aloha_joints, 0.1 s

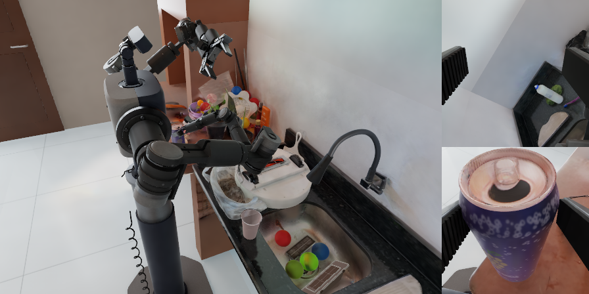R joints -23 102 7 -70 109 56 -58, 199 247 140, -47 68 -56, 82 57 1, 65. L joints -34 88 -12 -98 -111 13 42, 239 -235 627, -14 -98 -11, -53 17 -83, 72. Camera -67 -994 902, 31 77 -56, 93 -37 0
[-0.587, 1.530, -0.202, -1.719, -1.929, 0.226, 0.728, 0.97, -0.406, 1.787, 0.125, -1.227, 1.905, 0.971, -1.016, 0.87]

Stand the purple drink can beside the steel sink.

[-0.576, 1.529, -0.197, -1.718, -1.924, 0.220, 0.736, 1.00, -0.405, 1.787, 0.125, -1.227, 1.905, 0.971, -1.015, 0.83]
